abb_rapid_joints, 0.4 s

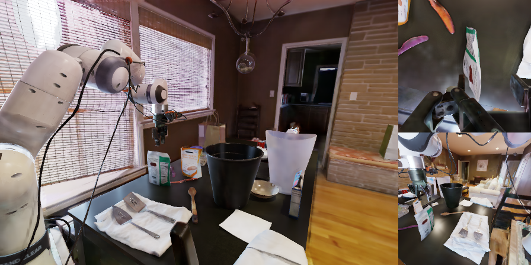R joints -3 31 34 -88 -18 111 -83, 613 281 260, -3 -2 -100, -87 -49 4, 61. Camera 19 -610 556, 69 69 -21, 71 -71 1
MoveAbsJ [-2.6,30.9,34.4,-88.3,-18.3,111.1,-83.0], vmax, fine, tool0;
g_MoveTo 60.8;

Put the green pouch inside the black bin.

MoveAbsJ [-0.6,33.0,34.0,-87.0,-19.1,113.7,-79.9], vmax, fine, tool0;
g_MoveTo 60.3;
